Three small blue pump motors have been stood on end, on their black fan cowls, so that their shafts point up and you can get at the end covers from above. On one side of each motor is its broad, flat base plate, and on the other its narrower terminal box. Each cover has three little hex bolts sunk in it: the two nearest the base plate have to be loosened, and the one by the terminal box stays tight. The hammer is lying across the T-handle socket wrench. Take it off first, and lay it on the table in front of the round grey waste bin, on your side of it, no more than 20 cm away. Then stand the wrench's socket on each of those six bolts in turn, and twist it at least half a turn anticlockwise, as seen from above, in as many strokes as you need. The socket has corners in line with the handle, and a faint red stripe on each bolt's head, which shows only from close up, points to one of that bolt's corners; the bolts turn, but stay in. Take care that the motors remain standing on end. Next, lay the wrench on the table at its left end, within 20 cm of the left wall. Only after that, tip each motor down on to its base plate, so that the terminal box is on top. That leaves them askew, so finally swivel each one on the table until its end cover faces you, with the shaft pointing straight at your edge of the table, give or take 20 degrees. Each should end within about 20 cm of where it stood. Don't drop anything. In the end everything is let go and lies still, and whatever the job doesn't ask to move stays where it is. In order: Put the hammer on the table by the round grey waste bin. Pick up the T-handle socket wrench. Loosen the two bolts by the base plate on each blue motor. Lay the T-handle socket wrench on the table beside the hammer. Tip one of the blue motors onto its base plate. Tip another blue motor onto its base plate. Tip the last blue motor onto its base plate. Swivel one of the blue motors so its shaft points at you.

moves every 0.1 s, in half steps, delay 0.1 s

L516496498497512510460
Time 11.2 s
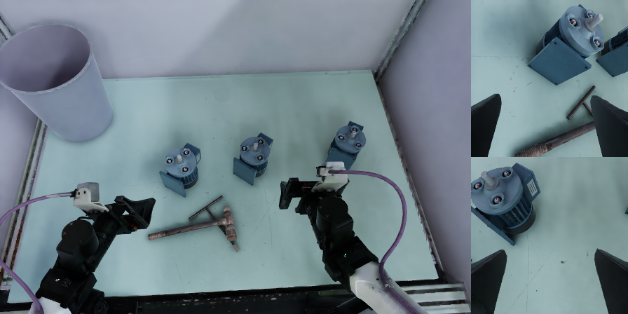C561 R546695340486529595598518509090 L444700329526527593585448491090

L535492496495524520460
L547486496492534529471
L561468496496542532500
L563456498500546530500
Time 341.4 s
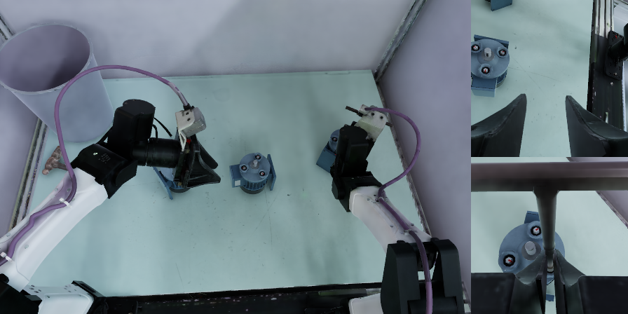C561 R587692371542534584590497457007 L496663331594533510521468408039

R459486509508428503494
R457480508510428501494
R457480508510428501494
R454478510508426501494
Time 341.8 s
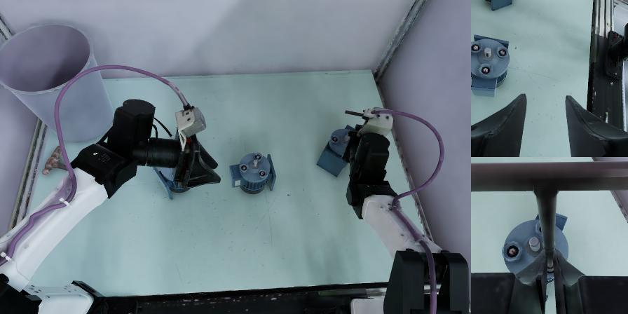C561 R587692372519534592598498481007 L496663331594533510521468408039

R455486506506426503494
R454492500502426502494
R456494496502426502494
R458494495502428502494
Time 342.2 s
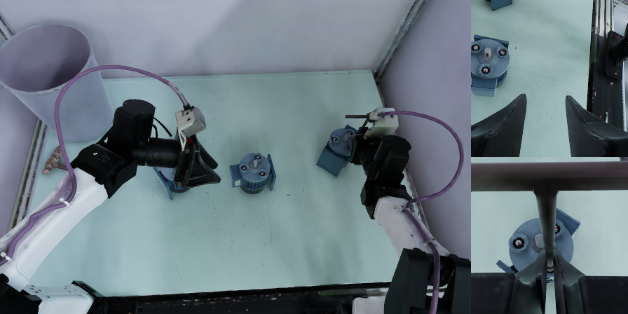C561 R586692371494533594600499507007 L496663331594533510521468408039

R460492495501428504494
R461492493501428504494
R461494489501428506494
R464494485501428506494
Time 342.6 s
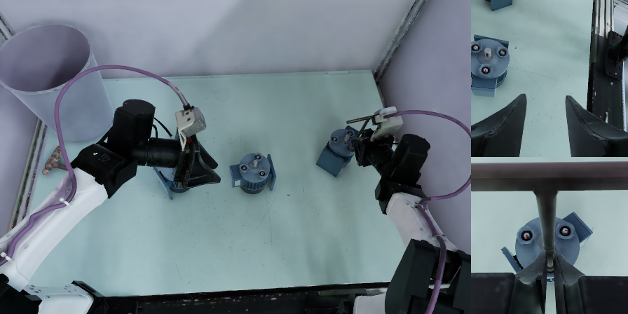C561 R585692371470533590595499531007 L496663331594533510521468408039

R464494481501428508494
R465494477501430510494
R465494473500430512494
R466494469500432512494
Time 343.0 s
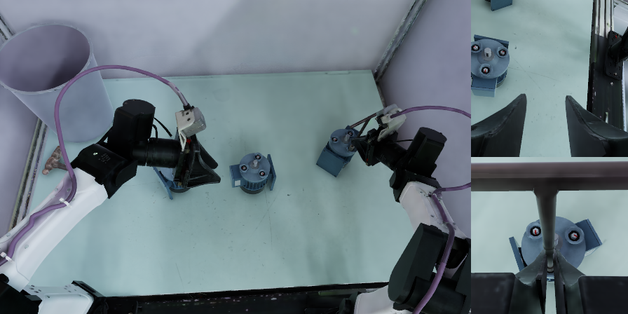C561 R584692371448533579584500555007 L496663331594533510521468408039

R468490470500436514494
R470488470502440516494
R472484470502446518494
R473482472502452518494
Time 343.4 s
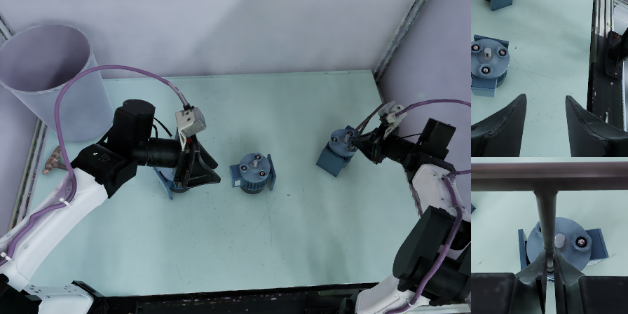C561 R584692370431533565569501573007 L496663331594533510521468408039

R473478472502458518494
R473476472503462521494
R475472475503466523494
R479470477503470525494
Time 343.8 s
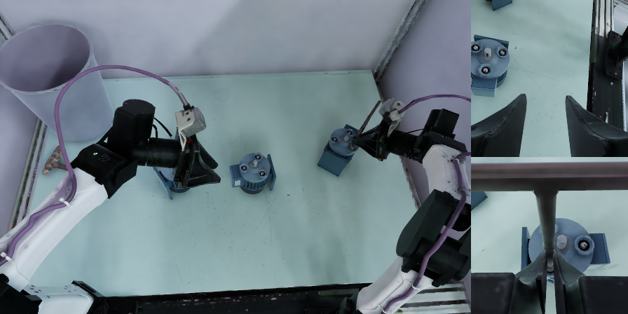C561 R584692371422533553556499583007 L496663331594533510521468408039

R480468483503476525494
R481468487503482525494
R481468491503488525494
R484468496503492523494
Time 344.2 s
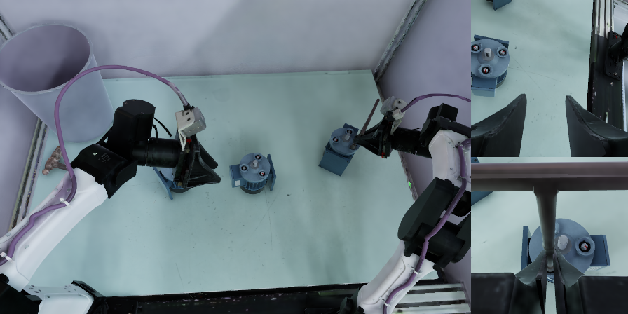C561 R585692371418534546549498587007 L496663331594533510521468408039

R485464494503504523494
R483460492505514523494
R481436487512514520494
R480412485521508513494
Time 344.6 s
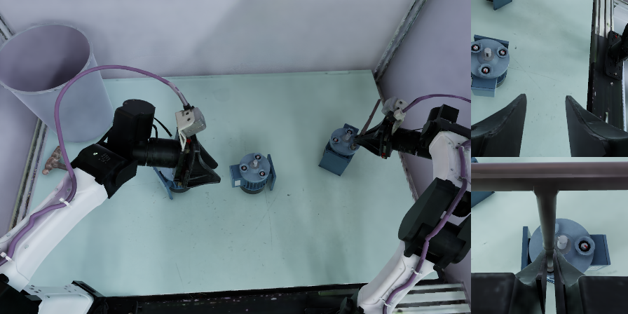C561 R585692370420532551553499584007 L496663331594533510521468408039

R480388485523500509494
R476370481530496504494
R472396468519502507494
R470430464507510511494
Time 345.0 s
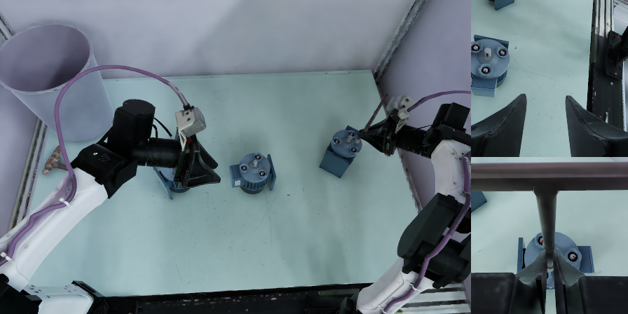C561 R585680370423529557556487582007 L496663331594533510521468408039

R471466458494520515494
R477486461488528517494
R482494467486532512494
R485490474487532510494
